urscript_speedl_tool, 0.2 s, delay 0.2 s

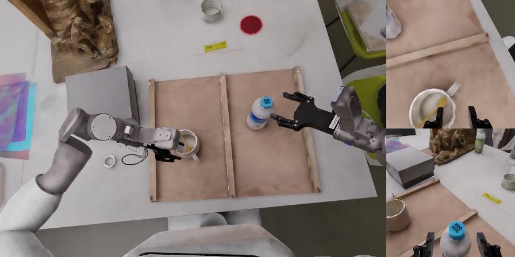R 175 616 217, -77 37 51, 55 1 83, 61. L -113 714 119, 61 78 -13, -22 0 -98, 35. Camera 851, -9 96 25, 100 9 0

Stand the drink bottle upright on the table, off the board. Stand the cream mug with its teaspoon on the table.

speedl(in_tool([-0.012, 0.005, 0.029, 0.00, 0.00, 0.00]), a=5) # right
rq_move(36) # right
speedl(in_tool([-0.016, -0.001, 0.029, 0.01, 0.00, -0.01]), a=5) # left
rq_move(130) # left
